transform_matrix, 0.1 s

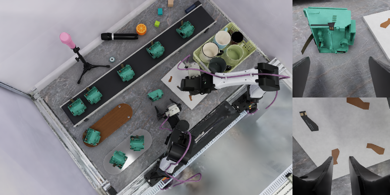R 225 -81 62, 33 -11 -94, -36 -93 -1, 23. L 260 88 55, 97 -20 -16, -20 -98 0, 82. Camera 138 300 1402, 15 -12 -98, -62 -78 0
right matrix: 0.872 -0.356 0.335 0.225 -0.338 -0.934 -0.115 -0.081 0.354 -0.013 -0.935 0.062; gripper: 0.023
left matrix: 0.155 -0.203 0.967 0.260 -0.031 -0.979 -0.201 0.088 0.987 0.001 -0.158 0.055; gripper: 0.082

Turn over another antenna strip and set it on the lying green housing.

right matrix: 0.861 -0.388 0.329 0.210 -0.358 -0.921 -0.150 -0.068 0.362 0.011 -0.932 0.048; gripper: 0.024
left matrix: 0.257 -0.233 0.938 0.249 0.131 -0.953 -0.272 0.092 0.958 0.192 -0.214 0.069; gripper: 0.083
